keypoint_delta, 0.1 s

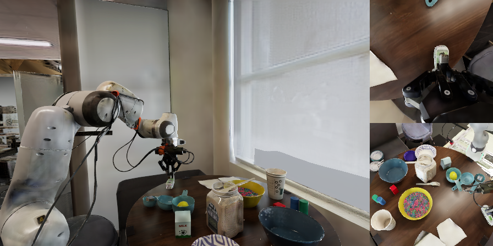R -86 362 970, 0 100 0, -99 0 12, 18. Camera 416, 0 7 100, 100 2 0

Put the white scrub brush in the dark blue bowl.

R500500500483500502519500498
